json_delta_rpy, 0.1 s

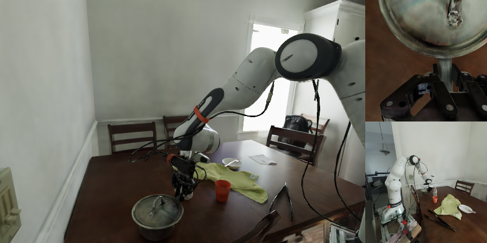R 595 43 79, 2 29 -96, 100 -8 0, 23. Camera 167 573 556, 61 -77 -21, -78 -63 3

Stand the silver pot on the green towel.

{"arm": {"position": {"x": -4.2, "y": 0.4, "z": 0.4}, "rotation": {"roll": 3.7, "pitch": -0.6, "yaw": -2.0}, "grip": 0.00}}
